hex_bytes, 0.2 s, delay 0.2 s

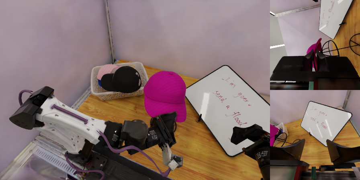R 406 497 239, 34 21 92, 87 29 -39, 85. L 139 451 290, 91 8 40, -13 99 10, 8. Camera 732, 0 73 68, 100 1 0

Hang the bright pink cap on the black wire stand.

8008008008008008000007F88017FD800800800FFF
